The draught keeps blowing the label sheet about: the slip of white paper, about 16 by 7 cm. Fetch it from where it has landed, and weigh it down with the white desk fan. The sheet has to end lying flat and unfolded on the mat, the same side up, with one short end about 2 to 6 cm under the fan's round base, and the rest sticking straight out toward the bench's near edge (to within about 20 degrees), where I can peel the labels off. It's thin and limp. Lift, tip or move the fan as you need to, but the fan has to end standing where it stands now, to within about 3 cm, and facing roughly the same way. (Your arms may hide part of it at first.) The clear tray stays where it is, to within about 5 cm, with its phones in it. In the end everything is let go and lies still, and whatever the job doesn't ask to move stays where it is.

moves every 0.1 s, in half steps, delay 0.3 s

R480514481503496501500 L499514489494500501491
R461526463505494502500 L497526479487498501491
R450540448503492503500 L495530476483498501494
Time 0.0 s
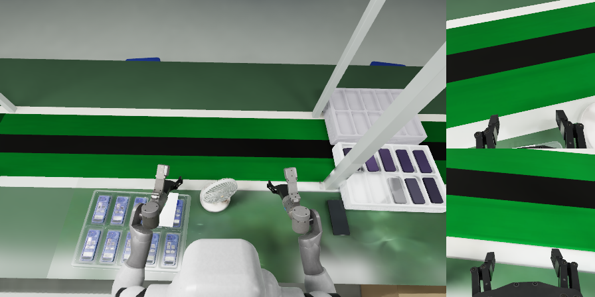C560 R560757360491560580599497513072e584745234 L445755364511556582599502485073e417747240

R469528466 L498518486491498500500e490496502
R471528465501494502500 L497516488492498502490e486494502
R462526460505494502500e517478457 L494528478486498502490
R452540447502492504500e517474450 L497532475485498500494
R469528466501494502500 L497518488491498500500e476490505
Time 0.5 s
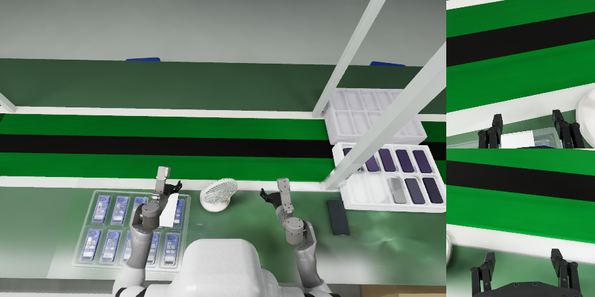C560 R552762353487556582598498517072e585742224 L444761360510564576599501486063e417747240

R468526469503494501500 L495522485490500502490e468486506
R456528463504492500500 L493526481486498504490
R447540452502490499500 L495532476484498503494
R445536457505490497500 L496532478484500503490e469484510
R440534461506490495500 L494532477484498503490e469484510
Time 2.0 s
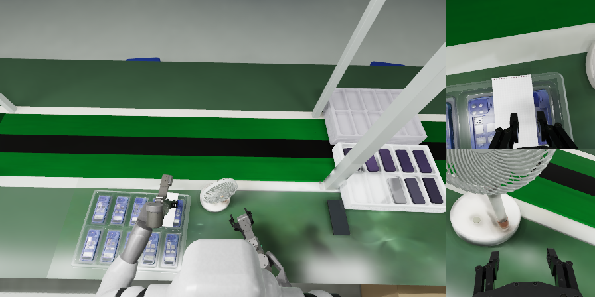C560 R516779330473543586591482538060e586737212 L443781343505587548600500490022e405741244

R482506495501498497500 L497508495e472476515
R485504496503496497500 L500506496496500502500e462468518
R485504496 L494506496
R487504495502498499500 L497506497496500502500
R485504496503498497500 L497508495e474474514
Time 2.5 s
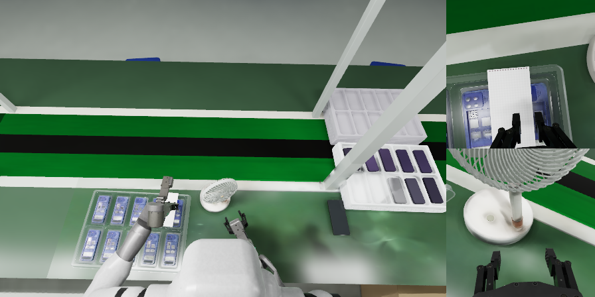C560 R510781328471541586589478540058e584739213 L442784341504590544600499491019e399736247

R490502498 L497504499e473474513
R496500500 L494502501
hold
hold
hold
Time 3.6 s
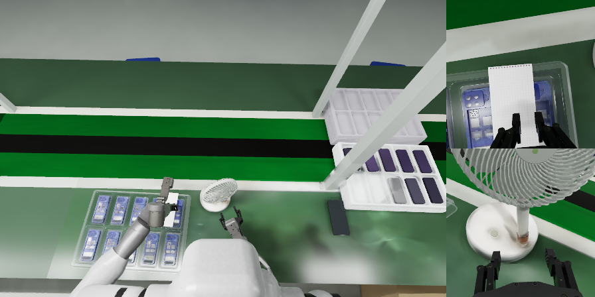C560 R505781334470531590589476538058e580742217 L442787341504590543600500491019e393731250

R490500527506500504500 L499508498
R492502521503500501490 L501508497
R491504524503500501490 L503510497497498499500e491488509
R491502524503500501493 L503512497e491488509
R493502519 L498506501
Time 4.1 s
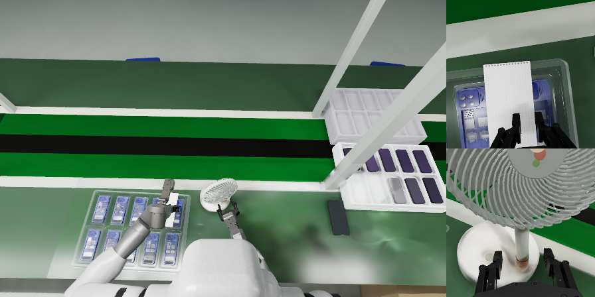C560 R502781344470522593591477535052e575746224 L442789340503590543600500491019e391729251

R494502516 L499504498
R496502515 L500504500
R496502515 L499506498
R496502515 L501506497
R497502512 L501506497
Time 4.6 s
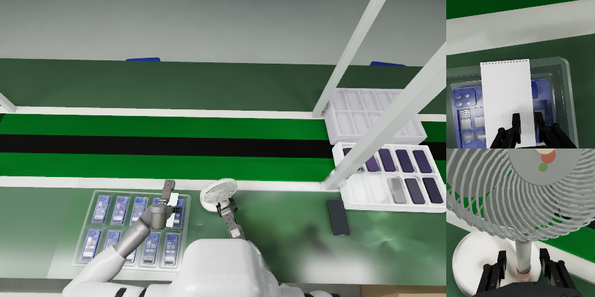C560 R500782348470521593591476535043e572748228 L443791340504591542600500492019e390727252

R498502505 L501504497
L501504497
L501502497
hold
hold
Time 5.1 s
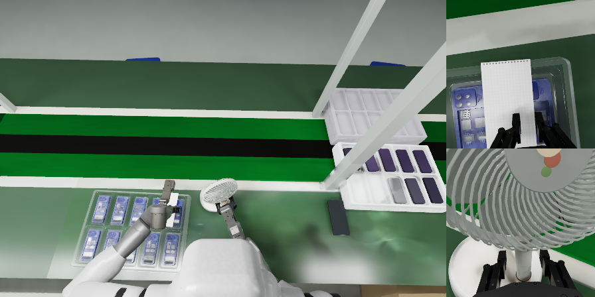C560 R499782351470521593591476535043e571748230 L443792340503591542600500492019e390727252

hold
L502504499500500500506
L504508498502500499506
L504510498
L503512497
L502510499
L499510498
L497510499
L497512499
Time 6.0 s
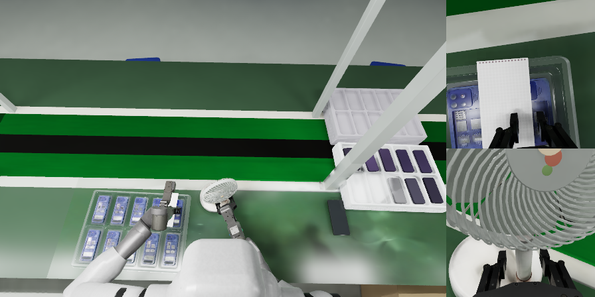C560 R499783351470521593591476535043e571748230 L443794339504590542600500492024e391728252

L500512500
L500510500
L500510500
L500500500
L500500500
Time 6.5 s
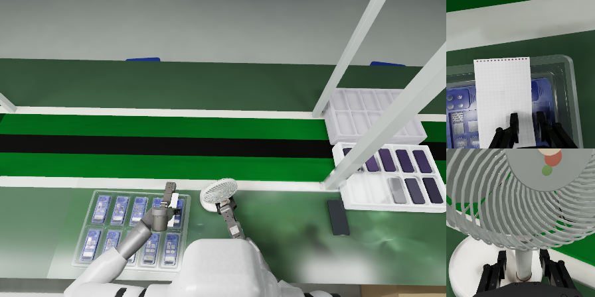C560 R499783351470521593591476535043e571748230 L443796339504590543600500492024e391728251

hold
hold
R500500500500500500460 L500500500500500500476
R500500500500500500460 L500500500500500500476
R500500500500500500471 L500500500500500500487
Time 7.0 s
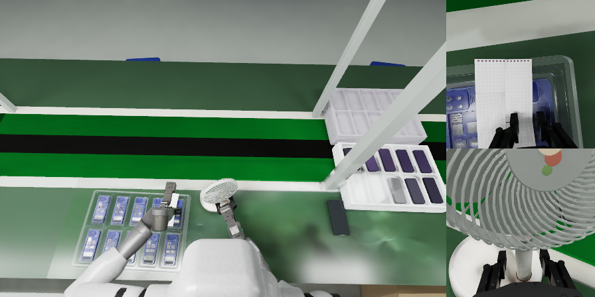C560 R499783351470521593591476535043e571748230 L443796340504590543600500492024e391729251

R500500500500500500482 L500500500500500500492
R500500500500500500482 L500500500500500500492
R500500500500500500482 L500500500500500500492
hold
hold
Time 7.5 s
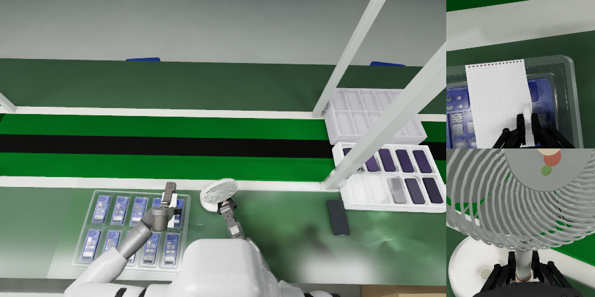C560 R499783351470521593591477535019e571748230 L443797340504590542600500492009e391729251

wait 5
R500490500 L506486499
R500478500 L512470497
R512468503 L532466498
R524460509 L549474497
R545468517 L567488489503500497492
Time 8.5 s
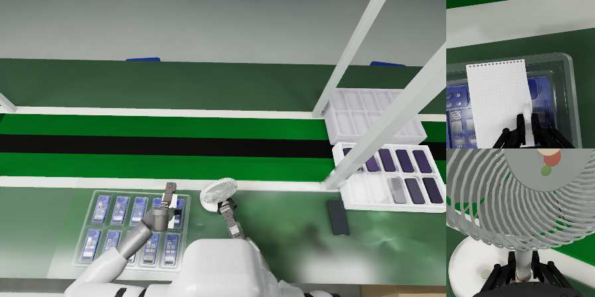C560 R499782351470522593591476535019e571748230 L444796339503591541600500492009e392729252

R558478520 L576496487
R556482521 L563500489
R558482520 L564498490503498497492
R565484521 L567498489
R563486522 L566500485
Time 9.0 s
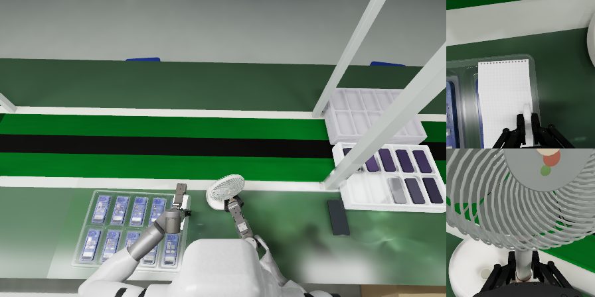C560 R508779353470523592591477535019e577746229 L457792336504590542600499493009e399736254

R560484521 L563504489
R560484521 L565508488
R558486520 L560506488501498497492
R550488519 L560510488
R545490517 L563516489501500497492e550524494
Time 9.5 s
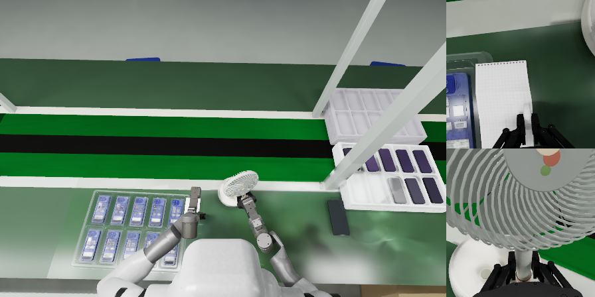C560 R523778357469523592591477536019e585744229 L473793333504590544600498494009e410743255

R530488513 L542512485496500502492e632550413
R522486510 L528508489
R519486509 L547522472491492495492
R526488512 L557518485
R515488509 L552516485
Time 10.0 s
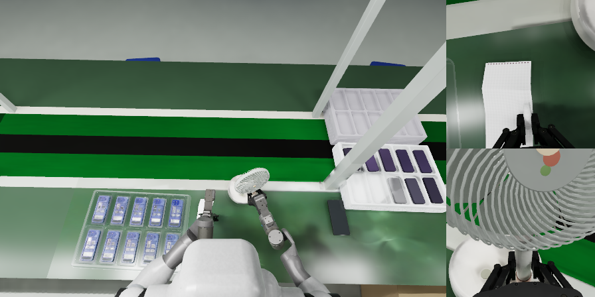C560 R533778360470523593591477535019e590742229 L487794331505589546600499492009e428751250

R507486506 L535512490
R503484505 L515502500500500500514
R501484506 L505498502502500499514
R500484504 L499498503502500499511
R500484504
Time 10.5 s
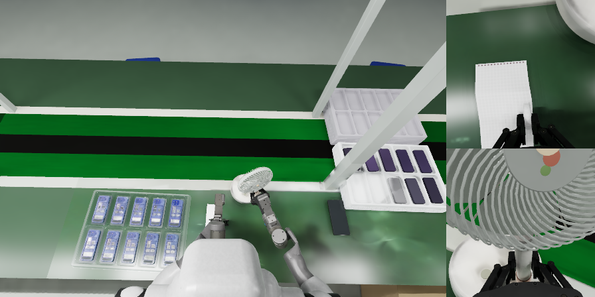C560 R537778361470523593591477535019e591741230 L498798327504590543600498495010e440753245

R502490504
R502494504
R501496502
L491478500502502499510
L484458499502506499510
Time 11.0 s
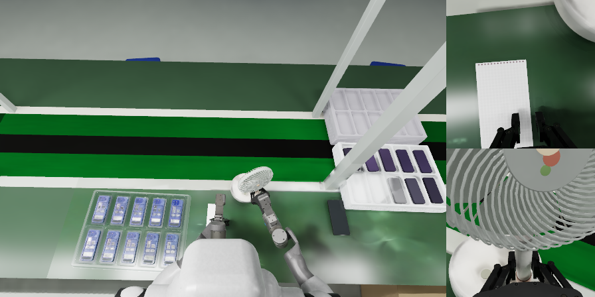C560 R537777361470522593591477535019e591741230 L498798328505590544600497494021e440753245

L468458493506512499510
L458468484507516497505
L438478485511524499505
L431482483513528499500
L449492490507516501500
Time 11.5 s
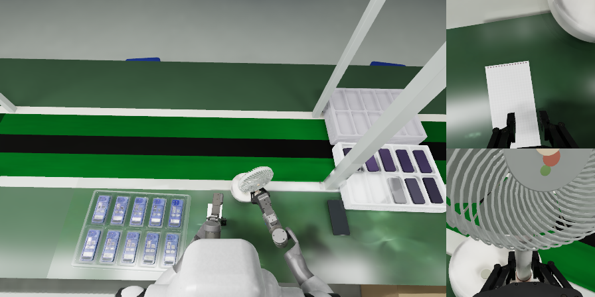C560 R537776361470521593591477535019e591741230 L494791327509588546599496487033e438752240

L451490489507516501500e390454511
L444486484512526497500e350418514
L448490493511518504500
L456494490506516504505
L457490489508520498505
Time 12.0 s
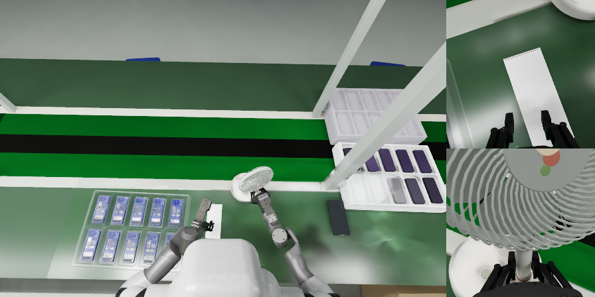C560 R537776361470521593591477535019e591741230 L481787323522583550594495467036e411744238

L447492491509518500500e415406502
L470496492504510500500
L473498495503508503500
L477496493504510500500
L473496495504510500500
